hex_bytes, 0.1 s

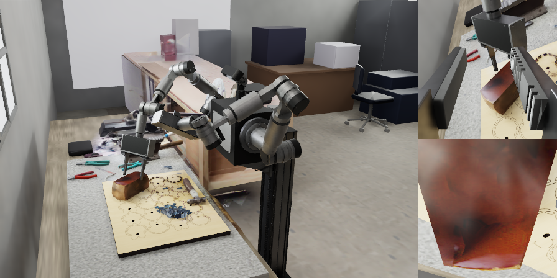R -341 737 1550, -16 94 -29, 86 -1 -51, 92. L -170 447 1339, -47 35 81, 84 47 28, 28. Base. Head 0 51. Camera 835, 0 34 94, 100 0 0

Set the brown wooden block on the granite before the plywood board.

7FF7F784B800800800000800800800800800800B78800800800800800
